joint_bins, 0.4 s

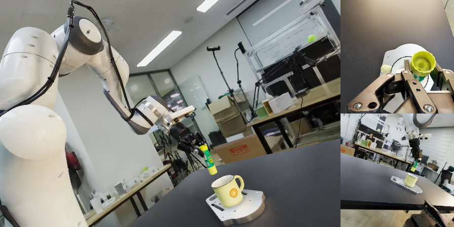R joints 10 27 10 -111 -41 110 -40, 543 49 232, -10 -63 -77, -99 12 2, 29. Camera -60 -474 378, 71 70 6, 65 -62 -44

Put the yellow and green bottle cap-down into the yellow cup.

131 159 124 139 118 137 143 0
